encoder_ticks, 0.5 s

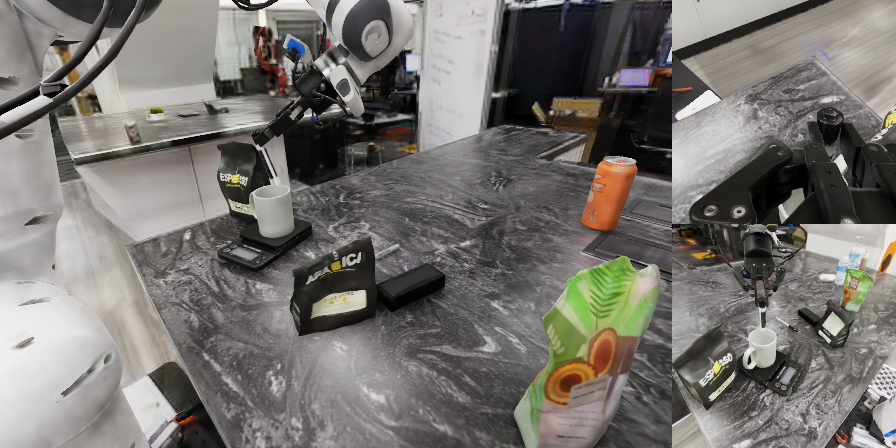R joints 8 12 -7 -93 41 66 48, 449 194 241, -59 58 -57, 71 71 -1, 16. Camera 34 -383 390, 65 61 -45, 66 -75 -5
2137,2184,1968,991,2515,2794,2591,16

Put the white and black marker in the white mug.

2142,2211,1974,892,2494,2901,2507,0
